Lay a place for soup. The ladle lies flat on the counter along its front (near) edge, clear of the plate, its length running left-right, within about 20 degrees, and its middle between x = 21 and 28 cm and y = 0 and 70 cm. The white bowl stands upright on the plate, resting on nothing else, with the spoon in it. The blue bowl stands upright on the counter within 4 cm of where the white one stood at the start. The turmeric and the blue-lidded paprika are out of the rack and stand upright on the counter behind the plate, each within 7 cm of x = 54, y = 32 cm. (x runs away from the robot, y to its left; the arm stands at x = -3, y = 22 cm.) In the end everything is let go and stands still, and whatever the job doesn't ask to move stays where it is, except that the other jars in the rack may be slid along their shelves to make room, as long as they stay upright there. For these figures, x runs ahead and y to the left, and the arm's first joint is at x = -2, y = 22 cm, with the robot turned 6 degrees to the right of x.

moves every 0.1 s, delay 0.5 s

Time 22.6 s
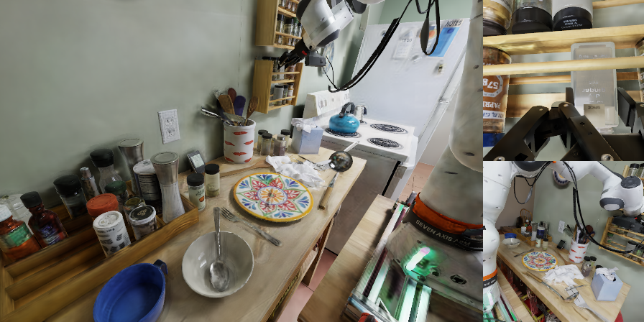C527 R547502522447559561424500435046e597450369

R538499472501507499500
R538503490500512499500
R538506505500515499500
R536508517499517499500
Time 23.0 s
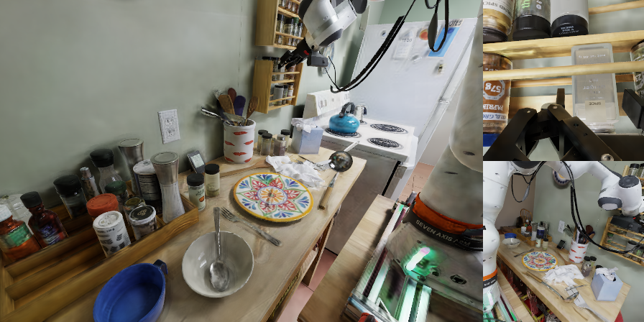C527 R552502518448559562423499436062e599448366

R532509526499518499500
R528510532500518499500
R522508534500517499500
R516506529501514499500
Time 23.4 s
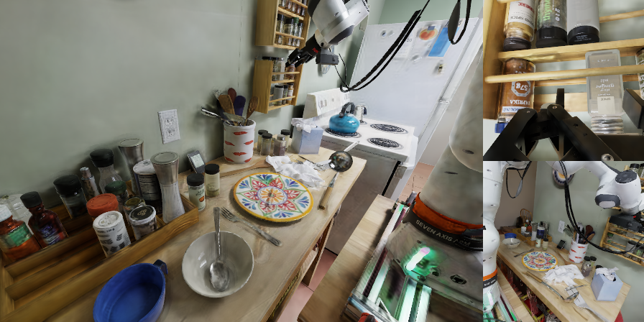C527 R560500516453558566419500442062e603446362

R510504526501513499500
R505502522501512499500
R502501519501511499500
R501500516502509499500
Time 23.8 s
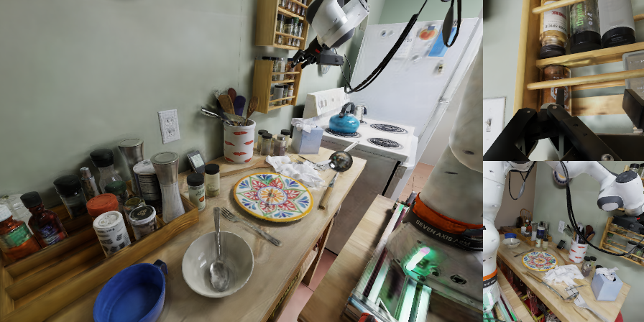C527 R569501523464559572410499456062e601447364

R501500514502508499500
R503500512502507499500
R504499511502507499500
R504499511502507499500
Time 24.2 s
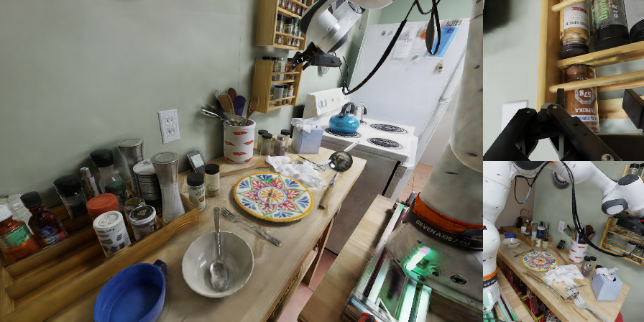C527 R572503530473560575406499467062e597450370

R503499508502506499500
R503499505502504498500
R503499503501503498500
R504498501
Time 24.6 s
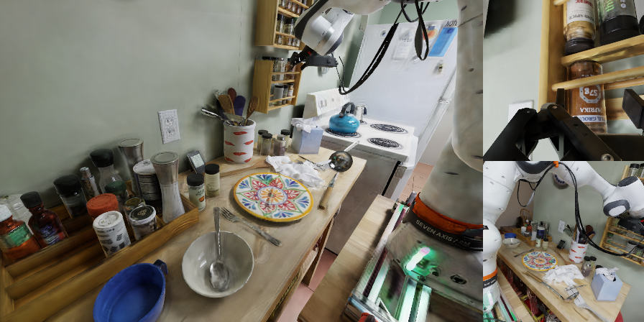C527 R571503534478560577404499473062e593453373

R504498500
R504498498
R503499498
R502500498
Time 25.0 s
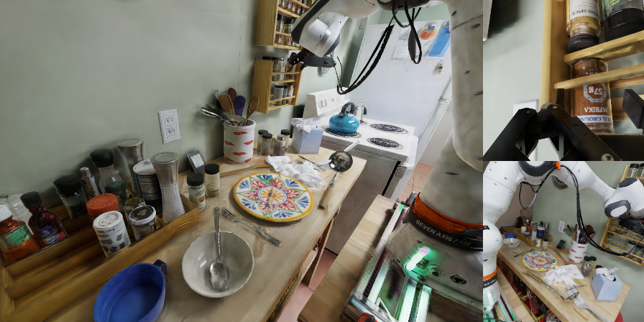C527 R571503537481560578403499477062e591455374

R502501498
R501502498
R501502498
R501502498
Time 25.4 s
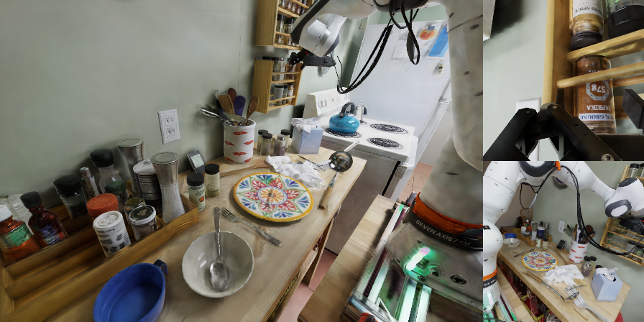C527 R571502537483559579402500478062e590455374

R501502498
hold
hold
hold
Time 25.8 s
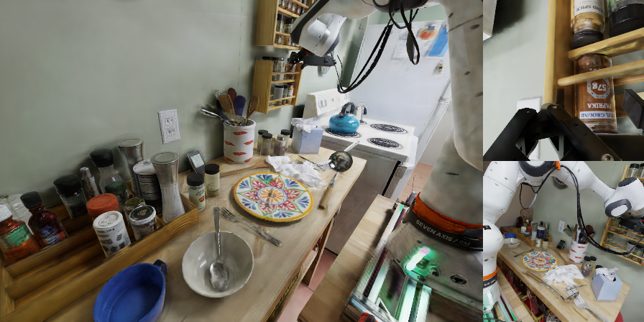C527 R572502537483559579402500479062e590455374

R499499499
R499499499
R497499503
R495499508
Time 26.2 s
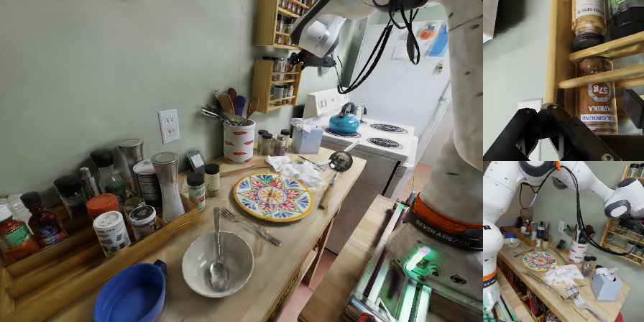C527 R572503537484559579402501479062e590455374

R493498512
R491498517
R490500520
R491502523
R491504523
R491504521
R492503518
R491502516
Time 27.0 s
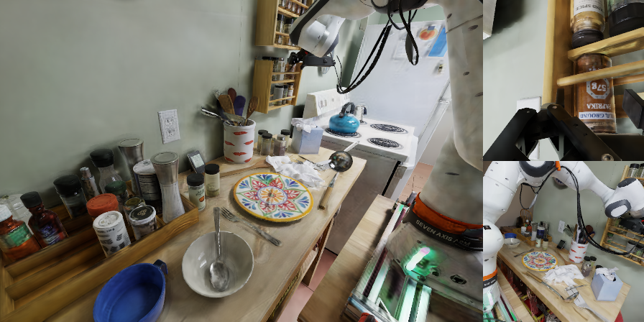C527 R570502539483559579402501479062e589456375

R491501515
R492501513
R495501511
R498501508499499501460
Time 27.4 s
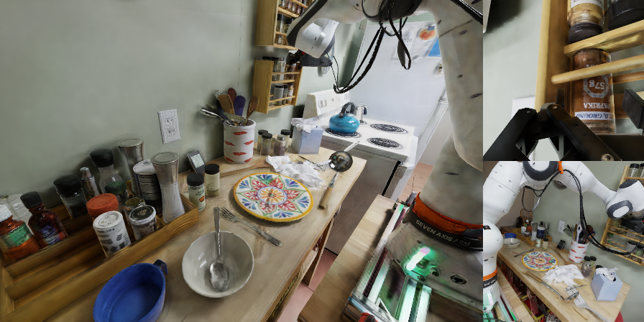C527 R569503542484559579402501479062e587459378

R500501505499499501460
R500501505499499501460
R499501504499499501460
R497501504499499501460
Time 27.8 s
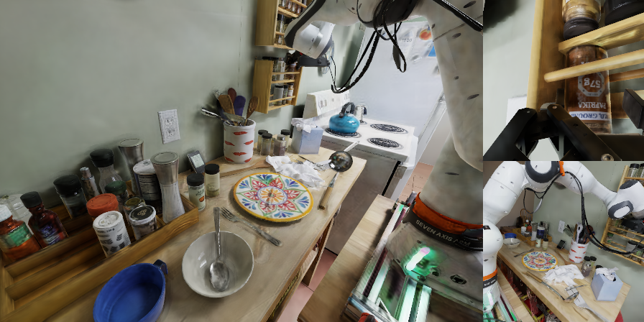C527 R567503543484558580402501479062e586460379

R497501504499499501460
R497501504499499501460
R497501504
R497501504
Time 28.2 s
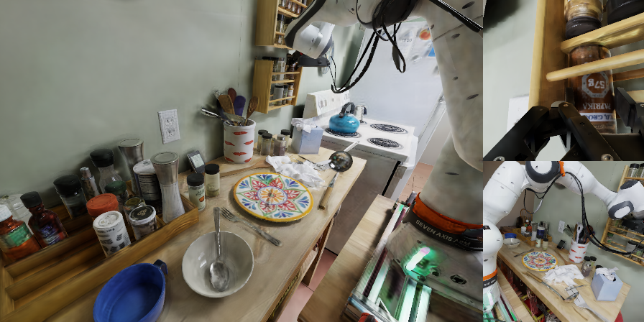C527 R567503544484558580402501480046e586461379

R498501504
R497502504
R497502503
R497502503
R497502503
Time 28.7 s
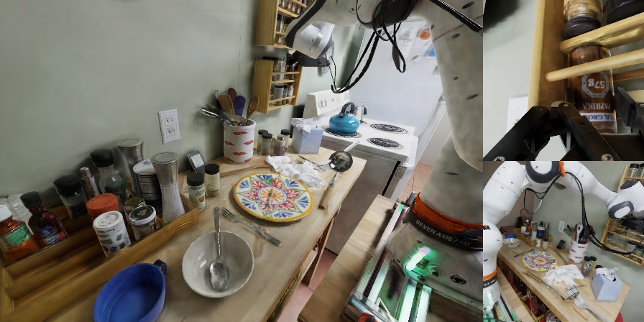C527 R567503544484558580402501480046e586461379

R497502503
R497501499502496501490
R496501496503493501490
R496500492504491502490
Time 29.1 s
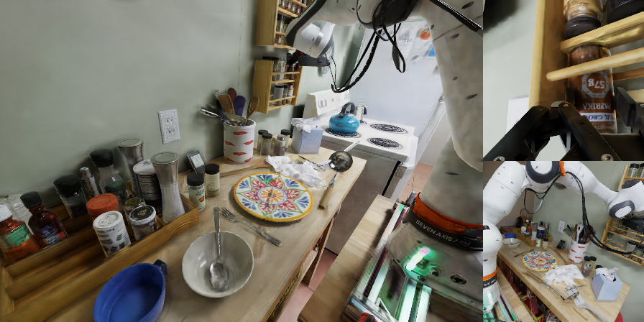C527 R567503544484559579402501479046e587460380

R495500489505491502490
R495500489504493501490
R494499488503491500490
R493499487502489500490
R492499486502487500490
R491499485501485500490
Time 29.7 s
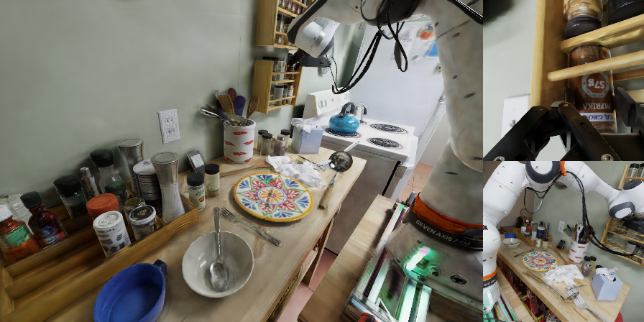C527 R568503544477557579404499472046e589460380

R492499485500488499514
R493499487500492499511
R494499489500495499511
R496500490500497499500
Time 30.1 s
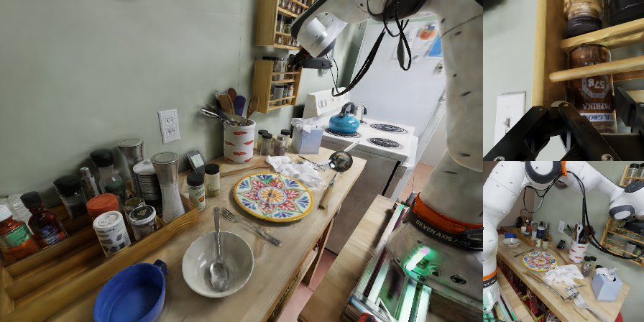C527 R568503544472555578406499467046e592459381

R499500491
R501499492
R501499492
R501500492
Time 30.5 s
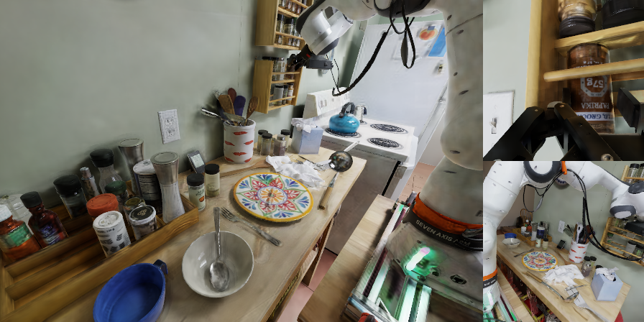C527 R566503542464555576409499458054e595458381

R501500493
R501501495
R500502497
R499502501
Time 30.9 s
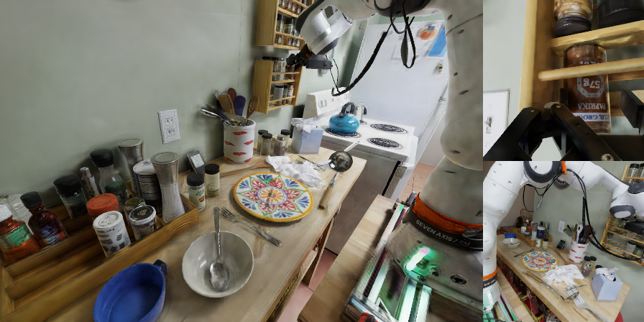C527 R565503542464555575410500456057e595457380

R498502504
R498501507
R498501510
R498501510501501500460
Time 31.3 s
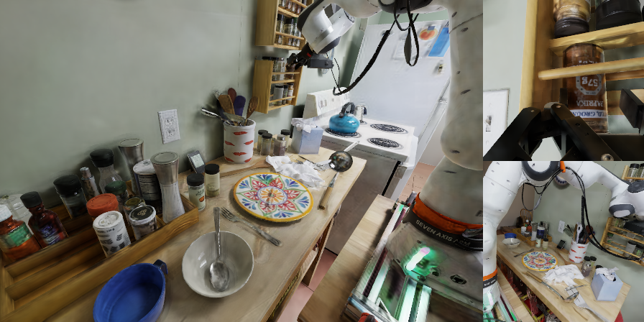C527 R566502540463555575410500455057e596456379

R498500510501501500460
R498500510501501500460
R496501509501500500460
R493503509500500500466
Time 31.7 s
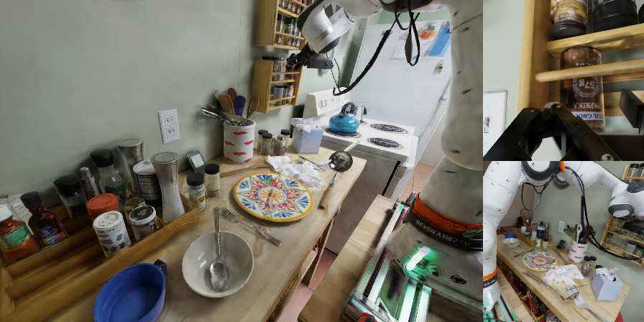C527 R565503539463556574411500455057e596456379

R493505509500500500475
R492507509500500500484
R492506507500500500494e496507508
R492506507
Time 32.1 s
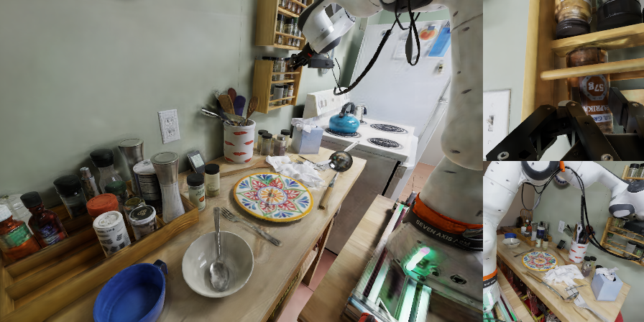C527 R567501540463555575410500456025e596456379

R492506507
R492506507
R492506507
R492506507
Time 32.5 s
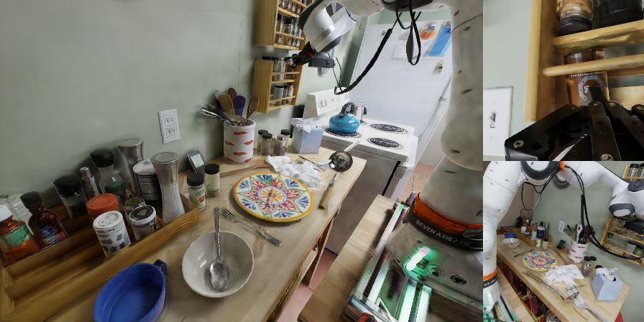C527 R567501540463555575410500456000e596456378

R492506507
R492506507
R492506507
R492506507
R492506507
R492506507
R492506507
R492506507
R492506507
R492506507
R492506507
R492506507
R492506507
R492506507
R492506507
R497504503
R501502499
R502502498
R506502495
R509501494
R510499494
R512498494
R513497494
R512497495
R512498495500503500500
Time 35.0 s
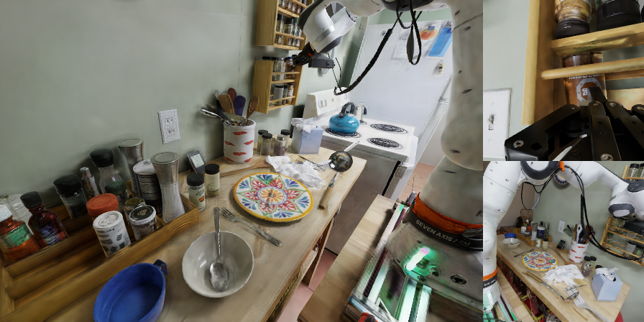C527 R567502539463555575410500455000e597455378

R512498495500505500500
R511498496499510499540
R510498497498516499540
R508497498497520498540
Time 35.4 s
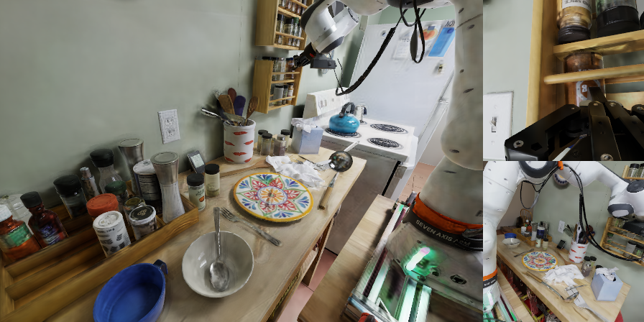C527 R569503538463555574411500455000e597454377

R505497499497522498540
R505497500499517499540
R506497503501512499532
R508498506502508499523
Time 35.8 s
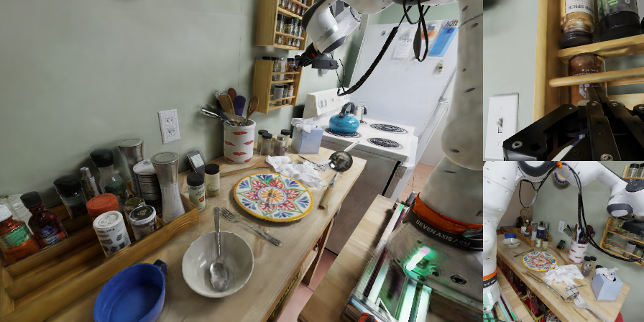C527 R571503536465556575409499458008e597453375

R509497507502506499514
R508496508502505499505
R506496508502504498500
R503497507502503499500
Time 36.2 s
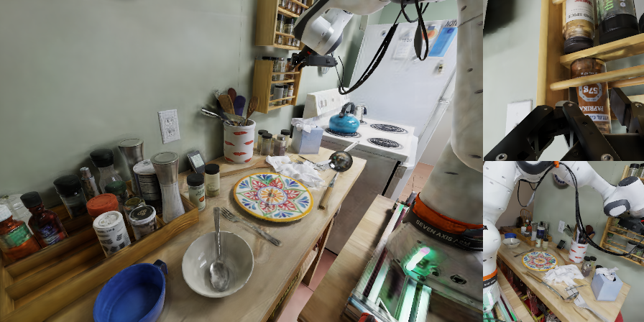C527 R570503534478560577404499473043e594453373

R501498506
R499498504
R499498503
R499497503
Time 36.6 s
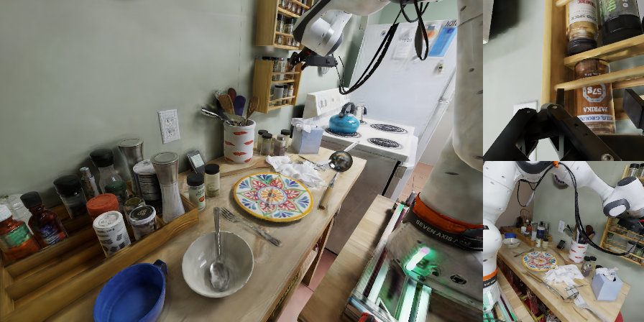C527 R572503534480560578403499476062e593453372

R500498502
hold
hold
hold
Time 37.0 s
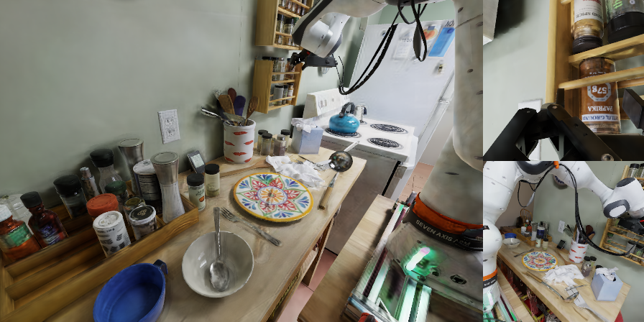C527 R572503535483559579402500478062e592454373

hold
R496501505500498500500
R492502511500496500500
R489502515501494500500
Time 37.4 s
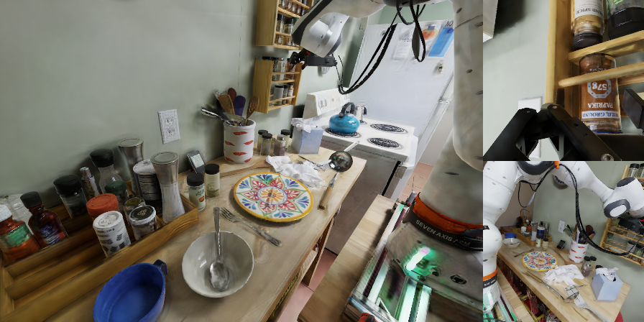C527 R572502536483559579402500479062e592454373

R487503518501493501500
R489503514501493501500
R490502513500495500500
R490501511500496500500
R489499511500497500500
R491499508500497501500
R491500508
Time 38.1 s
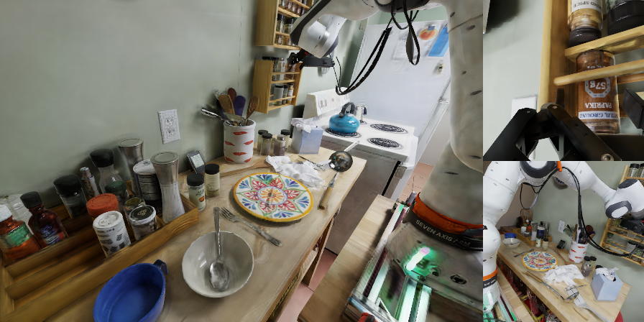C527 R570503539480558579403500476062e592456376

R492501508
R493500506
R494500505
R495499504
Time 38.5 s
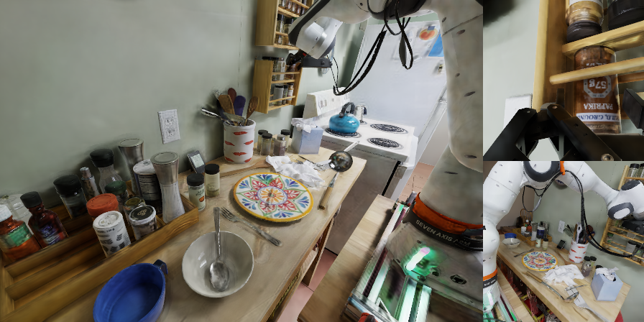C527 R568503543479558579403501474062e591458379

R496499503
R497499502
R498499501499499502460
R498500500499499502460
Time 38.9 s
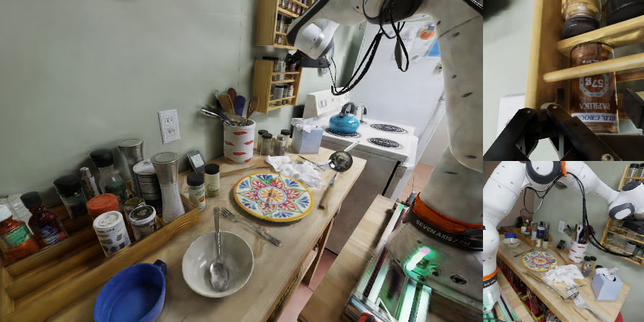C527 R566503544479558579404502473062e590460381

R498500500499499502460
R498500499500499501460
R497500499500499500460
R497500499500499499460
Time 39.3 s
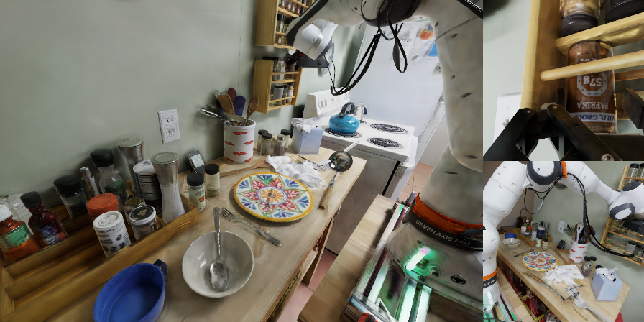C527 R566503545479557579404502473060e590460381

R497500499500499499460
R497500499
R497500499
R497500499
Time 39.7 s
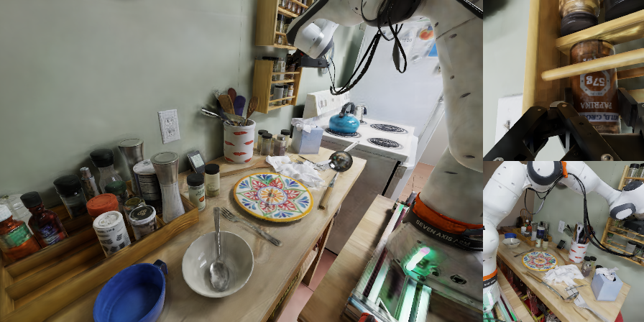C527 R566503545478558579404499473048e590461382

R497500499
R497500499
R497500499
R497500499
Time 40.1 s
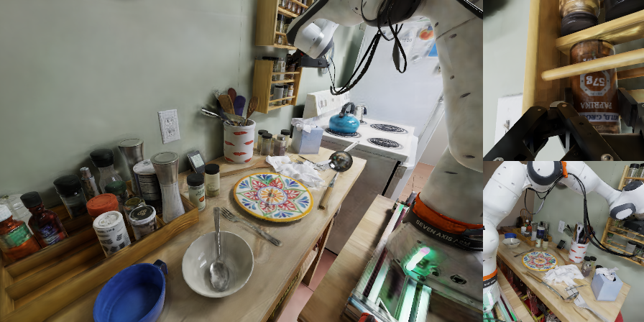C527 R566503545478558579404500473048e590461382

R498500499
R498499497501497500490
R498497494502495501490
R499495492503493502490
R499494490503491502490
R499492489504491503490
R499490487504491504490
R499488486504491505490
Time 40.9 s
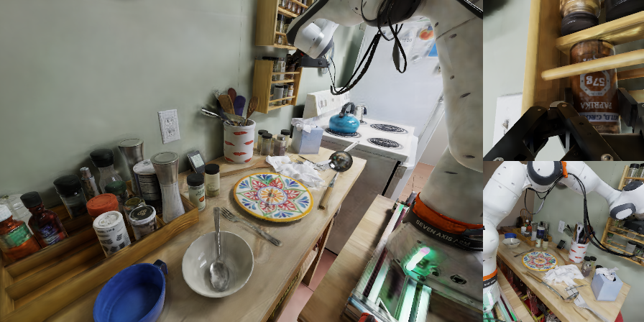C527 R566503545477558579404501471048e590460382

R499487485504492505490
R500485484504492505490
R501484483504492505490
R504483484506493507490
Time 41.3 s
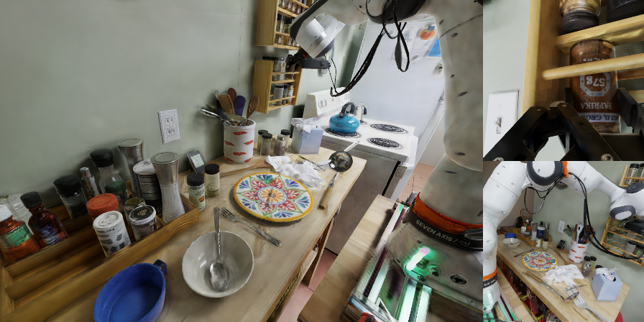C527 R566503545470555578407501464048e593460382

R506483485508494508490
R509483486509496509490
R511483486509497509490
R511485487509498509490
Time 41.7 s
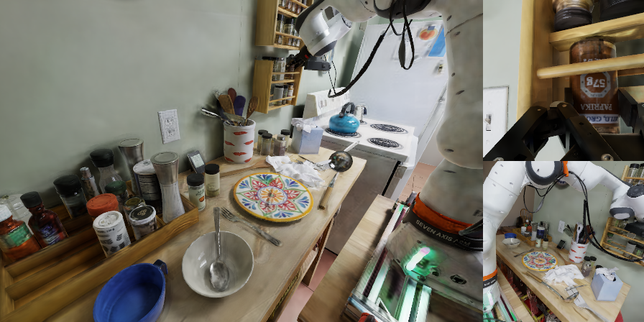C527 R564502544461551577410498456048e596458382

R511487487509499509490
R511490487509500510490
R511492487509500510490
R512493487510500512490
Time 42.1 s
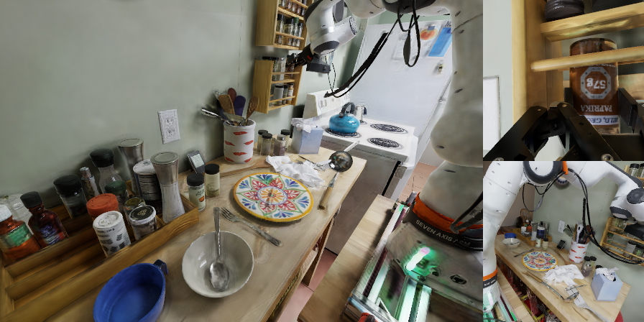C527 R564499542452540578414493450048e600457381

R512493486512500514490
R514488484509500510490
R517486482505501505490
R520482480
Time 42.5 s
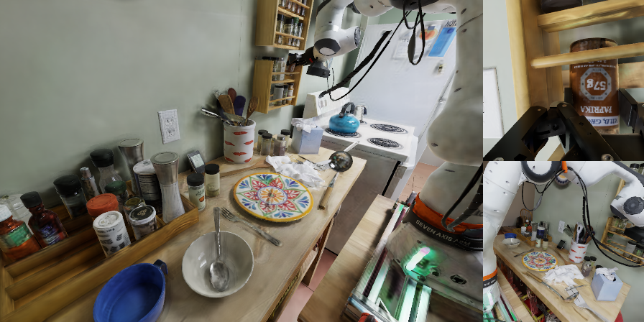C527 R565498541448529580415489449048e602456381

R521478479
R524483476
R528486474
R532486472499501499490
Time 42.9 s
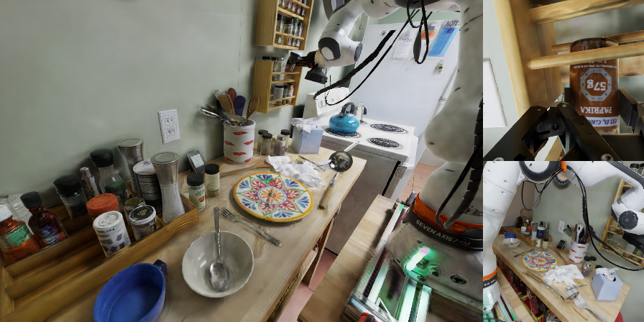C527 R565496541444513582417484446048e604455380

R534485470
R542487463496501494490
R547493457492501491490
R540498461491501492490
